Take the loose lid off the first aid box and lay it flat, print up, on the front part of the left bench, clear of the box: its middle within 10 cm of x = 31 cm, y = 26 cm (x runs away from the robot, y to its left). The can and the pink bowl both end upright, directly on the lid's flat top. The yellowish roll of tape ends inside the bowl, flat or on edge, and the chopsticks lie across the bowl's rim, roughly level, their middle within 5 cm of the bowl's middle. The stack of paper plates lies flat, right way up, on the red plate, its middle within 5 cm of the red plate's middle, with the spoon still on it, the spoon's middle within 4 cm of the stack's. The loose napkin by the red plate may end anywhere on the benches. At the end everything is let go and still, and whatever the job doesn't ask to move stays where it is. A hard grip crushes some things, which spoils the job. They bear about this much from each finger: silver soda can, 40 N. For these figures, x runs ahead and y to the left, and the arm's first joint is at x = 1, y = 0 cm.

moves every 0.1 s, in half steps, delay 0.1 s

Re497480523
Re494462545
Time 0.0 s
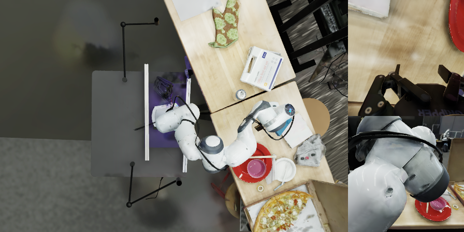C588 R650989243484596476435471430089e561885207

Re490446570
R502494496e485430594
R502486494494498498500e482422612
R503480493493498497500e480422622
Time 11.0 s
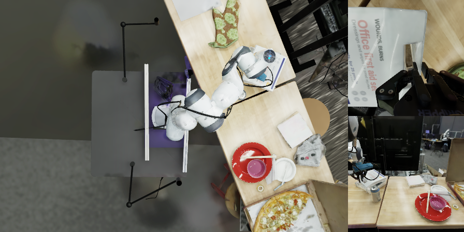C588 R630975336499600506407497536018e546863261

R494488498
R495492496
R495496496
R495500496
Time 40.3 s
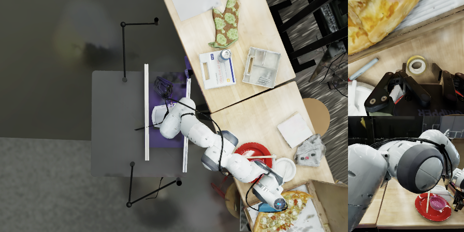C588 R654998139500600501400500497064e570889211

R506498496
R503498497
hold
hold
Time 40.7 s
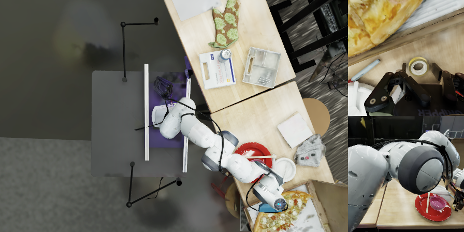C588 R655998138500600500400500497064e570890211

hold
hold
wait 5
R498498504499498502460
R498498504499498502460
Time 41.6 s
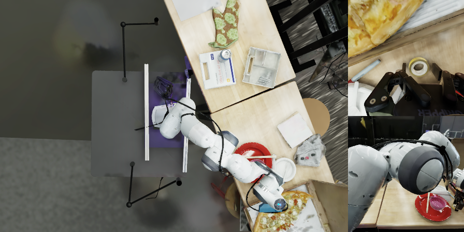C588 R656998138500600500400500497063e570890211

R497498503499498502460
R497498501499500502460
R497500503499500502460
R497500501499500502460
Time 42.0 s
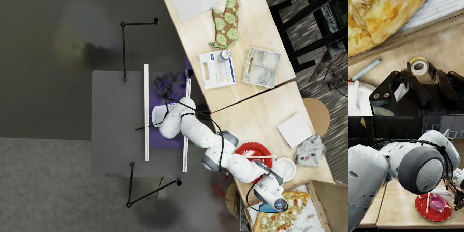C588 R656998138500600501400500497045e570890211

R497500501499500502460
hold
R497480501
R497460501
R496422505499504502490
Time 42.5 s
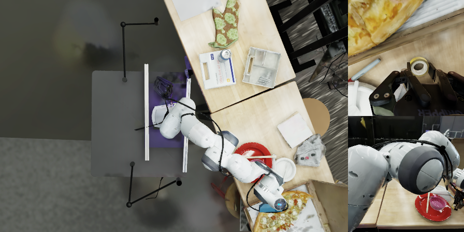C588 R656998139500600501400500497045e570890211

R494390508498506499490
R482382547498510499490
R470388585497512501490
R455424624497514501490
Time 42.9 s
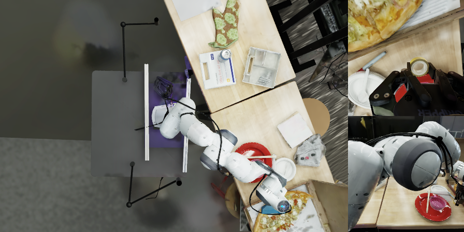C588 R656985141500600501400500498045e567885214

R441458651497514503490
R434484648497512501490
R436496633496510498490
R446498599494510498490
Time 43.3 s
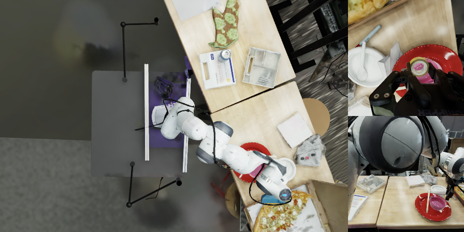C588 R652978161498600503400498502045e560875224

R455498570493508495490
R468496538493508495490
R479496519493506495490
R487496505493506495490
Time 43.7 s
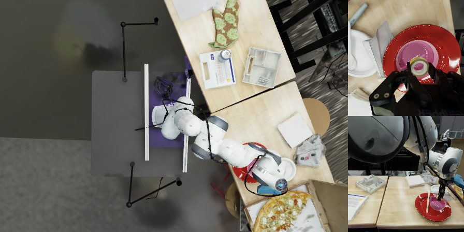C588 R646978172497600503400497504045e554869229

R494496499493504495490
R496496498493504495490
R498496499493504495490
R497496501495504496490
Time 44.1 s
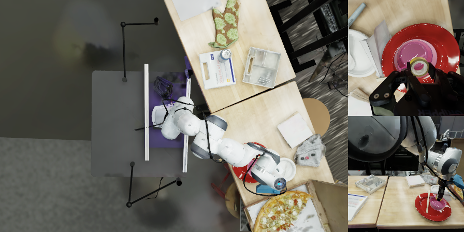C588 R646978172498600502400498505045e553868230

R497496503
R497496501
hold
hold
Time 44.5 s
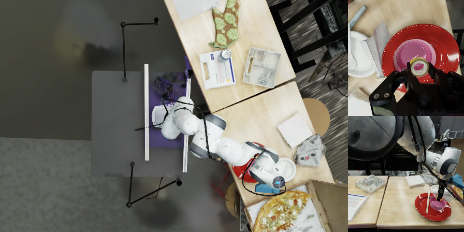C588 R645978172500600500400500507045e552867231

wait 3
R505514498
R508526497
R509544495
R511560494
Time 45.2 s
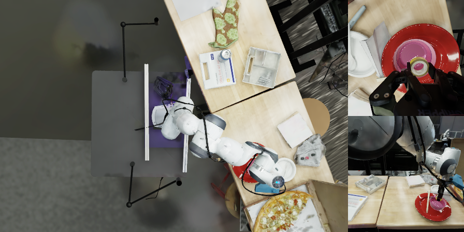C588 R645979172500600500400500507045e552867231

R511570496
R509574495
R508570497
R508562497
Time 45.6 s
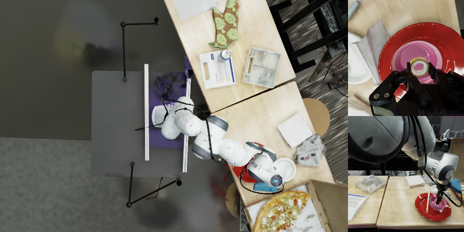C588 R645987172500600500400500507045e555869229

R508546497
R508534497
R508522497
R506514496
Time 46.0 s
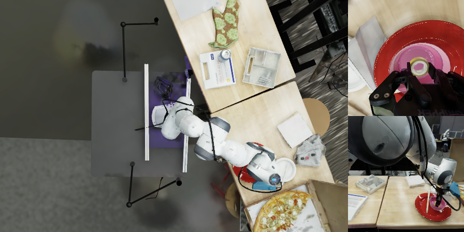C588 R645994172499600500400499507045e557871228

R505510498
R505508498
R505508498
R505508498
R505508498
R505506498
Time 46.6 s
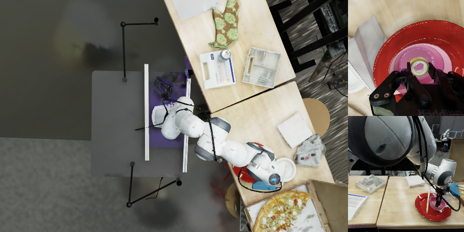C588 R646995172499600500400499507045e558872227

R505502498
R505500498
R505498498
R505498498
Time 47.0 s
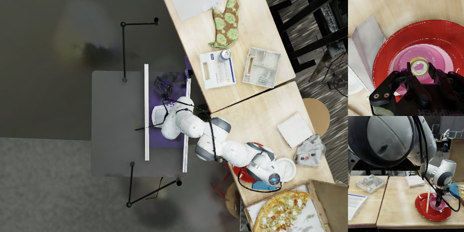C588 R646995172499600500400499507045e558872227

R504498500
hold
hold
hold
